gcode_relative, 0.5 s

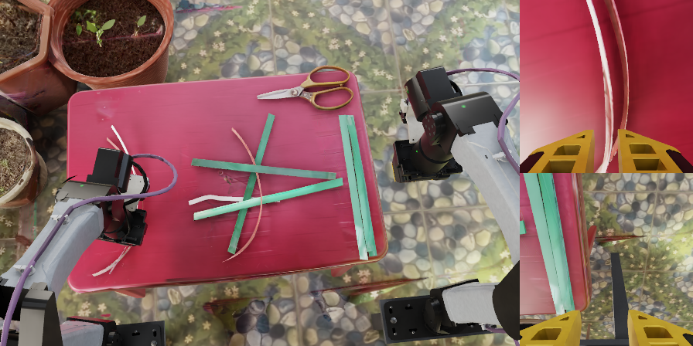R 249 -272 133, -1 0 -100, 0 -100 0, 26. L 212 263 26, 1 0 -100, -29 -96 0, 11. Camera 0 27 1013, 30 -3 -95, -9 -100 0

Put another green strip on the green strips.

T1 G91 G1 X13.2 Y47.6 Z-16.2 A0.0 B0.2 C15.3 S27.4
T2 G91 G1 X-0.4 Y4.3 Z51.6 A-0.2 B0.3 C0.0 S10.2
